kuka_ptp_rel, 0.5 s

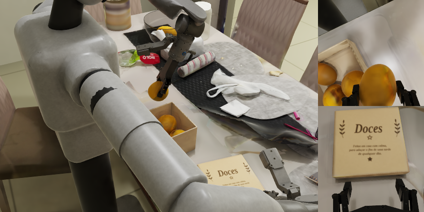R joints 42 83 -75 -77 44 -19 61, 337 -379 84, 17 68 -71, 97 -25 0, 72. L joints -117 16 132 -93 -26 -55 -69, 299 93 177, -37 15 -92, 36 93 0, 59. Camera -147 -702 830, 38 68 -63, 87 -49 0

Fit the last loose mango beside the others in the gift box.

R: GRIP(72.4)
L: PTP_REL {A1 -2.91, A2 -11.09, A3 -2.50, A4 -0.33, A5 -2.51, A6 -2.27, A7 1.68}
L: GRIP(42.5)
